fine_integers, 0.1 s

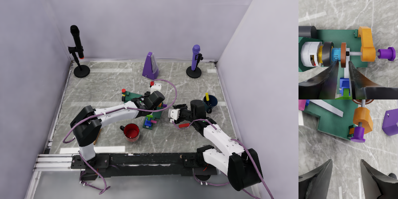R 263 -161 117, 47 72 -52, 78 -6 63, 52. L 304 -31 137, 73 -18 -66, -26 -97 -2, 21. Camera -165 17 978, 51 -4 -86, -2 -100 3
26327,-16096,11659,-16459,-20979,-14990,5250,30394,-3107,13725,27553,-3685,12545,2070

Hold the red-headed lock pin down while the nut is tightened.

24704,-18572,9235,-18105,-22268,-10731,4728,29702,-3070,13726,27570,-3773,12383,2072
